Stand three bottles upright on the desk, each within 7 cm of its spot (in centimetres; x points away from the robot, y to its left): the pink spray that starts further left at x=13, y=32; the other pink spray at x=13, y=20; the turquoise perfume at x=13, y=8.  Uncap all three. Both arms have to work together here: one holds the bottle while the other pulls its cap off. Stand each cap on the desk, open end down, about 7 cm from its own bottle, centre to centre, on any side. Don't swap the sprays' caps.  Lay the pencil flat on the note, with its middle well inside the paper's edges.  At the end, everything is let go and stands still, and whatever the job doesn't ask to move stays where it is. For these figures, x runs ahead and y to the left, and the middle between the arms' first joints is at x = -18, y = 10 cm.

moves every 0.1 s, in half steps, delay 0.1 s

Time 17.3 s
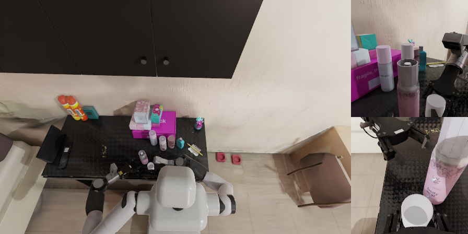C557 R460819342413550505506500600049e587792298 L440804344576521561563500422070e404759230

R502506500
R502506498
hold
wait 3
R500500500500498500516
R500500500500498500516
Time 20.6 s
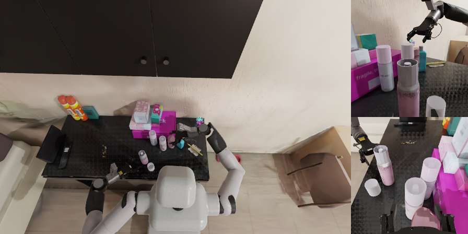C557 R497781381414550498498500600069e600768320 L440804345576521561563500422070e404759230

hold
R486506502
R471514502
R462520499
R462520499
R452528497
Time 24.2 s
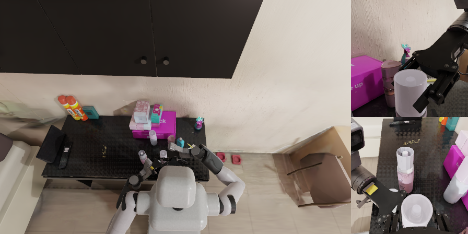C557 R484790355414550514516500599050e603782301 L489804355568521570572499430070e423780231

L500500502500500502460
L502498502502500500460
L504498501502500500460
R502492500 L504502501500500500460
R500480498 L502504500500502500460
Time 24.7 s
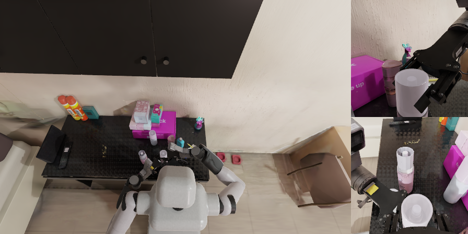C557 R484790355414550514516500599050e603782302 L489804356568521571572500431049e423780231

R500464500 L502506500
R496448499 L498508500
R494426499503498505490 L496512499
R490408497505496505490 L494518499
R494432497504498503490 L498502500
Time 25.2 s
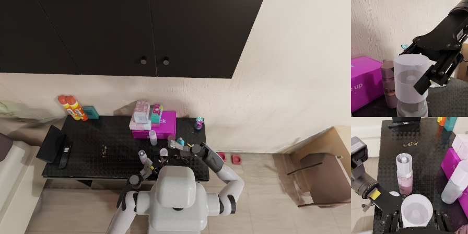C557 R485781355415551514517502599050e601781305 L489804356569520570571500430049e423780232

R494450497 L498498500
R496472497e502488514
R498484500e507488509
R500496500
R498496500
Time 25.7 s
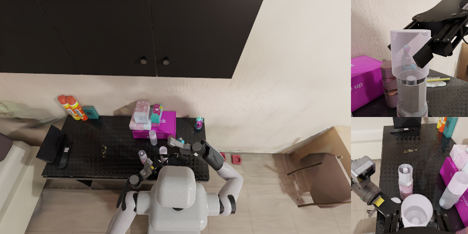C557 R484774355415550514517501599050e600779309 L489804356568521570571500430048e423780232

R498496500
R500494500
hold
hold
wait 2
R518496484 L500500500500500500524
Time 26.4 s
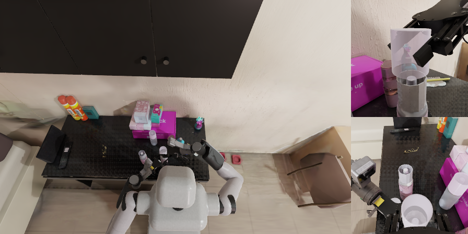C557 R484773355415550514516500599050e602778307 L489804356568521570571500430048e423780232

R537494469500498500490 L500500500500500500524
R552498457500496500490 L498500498500500500520
R559498454 L498502498500498500505
R547504464500496498490e558470458 L484500482500502500500
R532508476e546468472 L470498466500508500500
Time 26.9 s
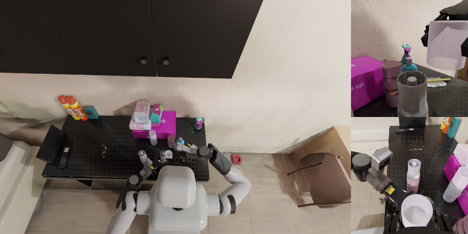C557 R494771346414549512513500599050e610776300 L488804355568520570571500430070e422779231

R519534491498498498490 L454502455498510502500
R507556495 L448502450498510502500
R505598497 L459504460500506502500
R503624496496504497490 L472506472500504502500
R505638493494506497490 L486504484
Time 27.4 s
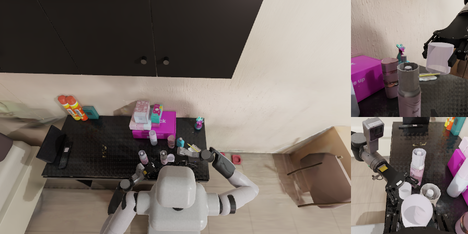C557 R497783344414549511512498599050e617773292 L479803345574520565566500425070e418770225

R504638488494504499490 L493504495
R503626490494504499490
R503610492494504497490e485528466
R501580494e484526473
R499558494
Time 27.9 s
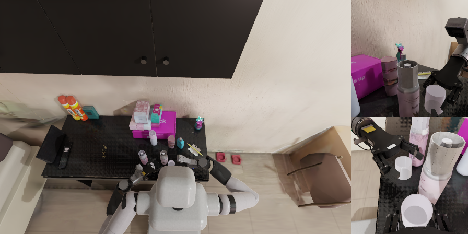C557 R498812343415550514515499599050e617777283 L478803344574520564565500424070e417768224

R499540496
R499532496
R499518496
R501510496
R500506498
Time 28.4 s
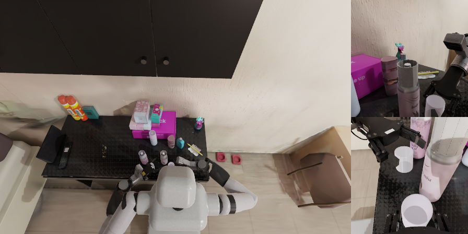C557 R498819343414550513515500599050e615779281 L478803344574520564565500424070e417768224

R500506498
R500506498
R500506498
hold
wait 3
R500500500500502500514
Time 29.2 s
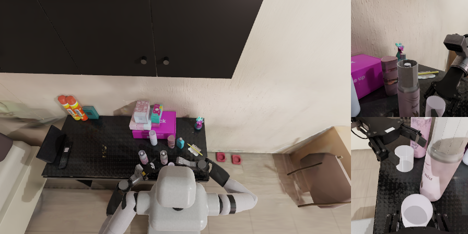C557 R498820343415550513515500599050e615780281 L478803344574520564565500424070e417768224

R500500500500502500514
R502500498500500500512
R502496500
R523484497
R541474496
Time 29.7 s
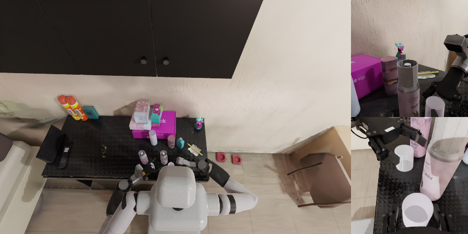C557 R498819342415550513516500599063e616779281 L478803344574520564565500424070e417768224

R558464506
R562458519
R567444554502504500485
R572432581502506500485
R575428601504510499490
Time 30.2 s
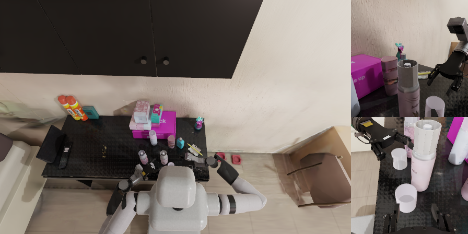C557 R512808348414549513516502599054e623770280 L478803344574520564565500424070e417768224

R572426605502514498500
R560428607502514498500e491500537
R551430610504512499500e481508550
R533440597504502501500
R525450584504494501500
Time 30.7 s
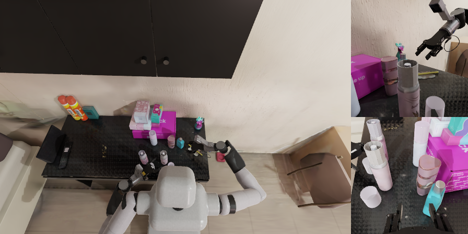C557 R527792372416551520524501597048e623767289 L478803344574520564565500424070e417768224

R516464561502494502500
R510472544502496502500
R505486523
R501492510
hold
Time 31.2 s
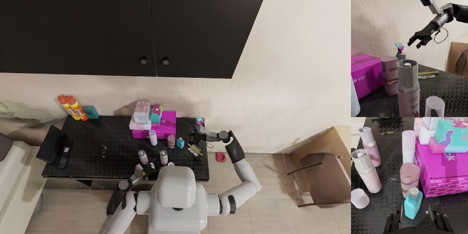C557 R531785383415550518521500598048e619767299 L478803344574520564565500424070e417768224

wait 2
R486508502
R471514504
R463520507
R462520509
R456526510
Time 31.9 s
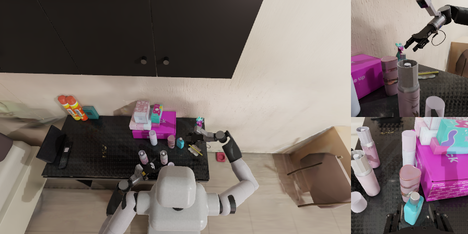C557 R525788384415550518520500598048e616769301 L478803344574520564565500424070e417768224

R448528511
R456524508
R467516505
R485508504
R496502501
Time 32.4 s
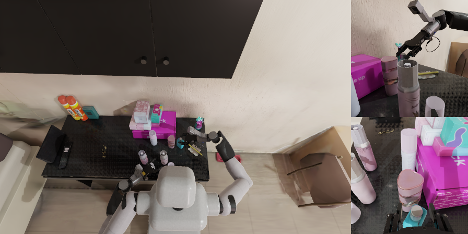C557 R515794386415550517520500598048e610773305 L478803344574520564565500424070e417768224

hold
hold
R500500502500500498460
R500500502500500498460
R500500502500500500464
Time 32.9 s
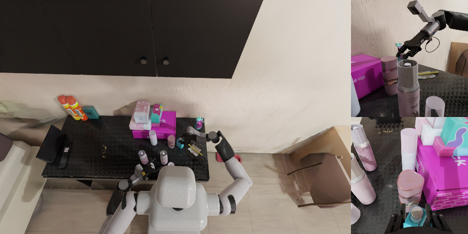C557 R515794386415550517520500598028e610773305 L478803344574520564565500424070e417768224

R500500500500500500480
R500500500500500500480 L520504487500498500500
R498500500500500500480 L538508475500494500500
R499490496 L566508459498494498500
R499480492 L584510449498494498500
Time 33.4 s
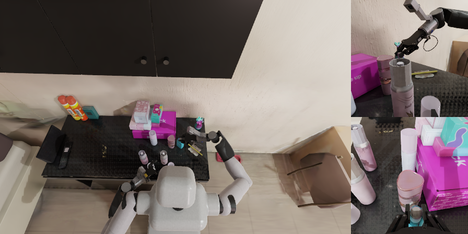C557 R515794386415550517520500598020e611772304 L484805340572521566568501426070e421767221

R504474458502504500490 L582506459
R510474431502508502490 L575502472499502496500
R511486409500512500490 L574496504
R513492407500516500490 L576492533
R514502403500510500490 L579484557502504498500
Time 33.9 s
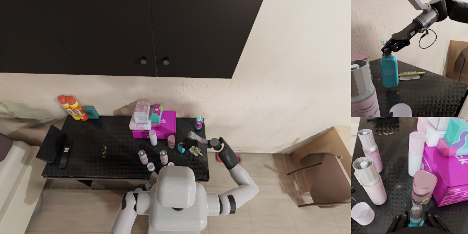C557 R517789373417550525529500596020e617772293 L502807335572522566568500426070e429770218

R519516406e535484406 L579486570502506498500
R517518424e525484423 L568486566504504499500
R514518441 L557490554
R506518469 L548498545
R502522486 L545504543
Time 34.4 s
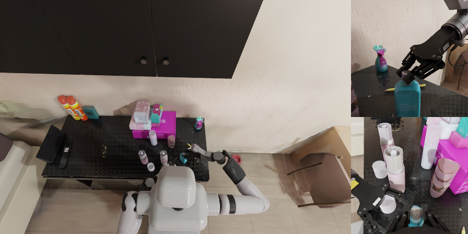C557 R521792356418550527532500595020e625768275 L519806349574522564565500424070e438786231

R499512496 L536504533
R500504498 L529502526
L516500514
L505498507
hold
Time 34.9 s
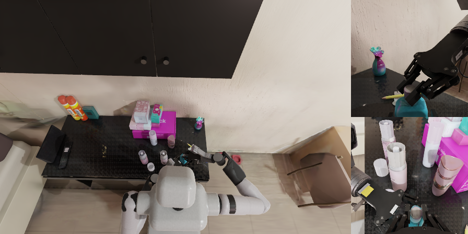C557 R521794355418550527531500595020e625768274 L525807355574521564565500424070e443792238

hold
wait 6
L502500500500500500460
L502500500500500500460
L502500500500500500460
L502500500500502498460
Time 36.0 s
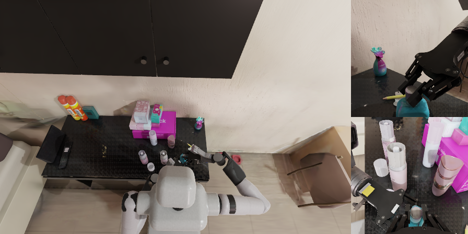C557 R521794355418550527531500595020e625768274 L525807355574521564566500425054e443792238

R500490498 L502502500500502498460e487502508
R498480498 L502504498500500500460e485502508
R496464499 L500506500
R494448501 L498508502
R492442501503500505490 L496508501
